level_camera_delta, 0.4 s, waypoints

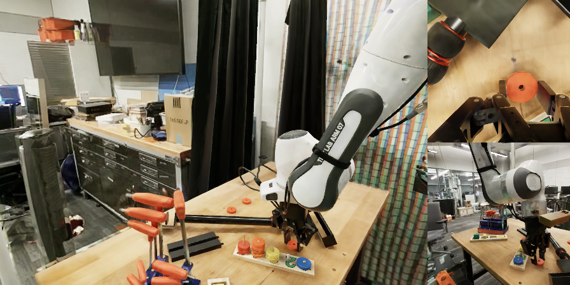R 231 475 604, 13 99 10, 59 1 -81, 36. Camera 497, 0 26 96, 100 1 0

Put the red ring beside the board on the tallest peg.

R504421501499508502464
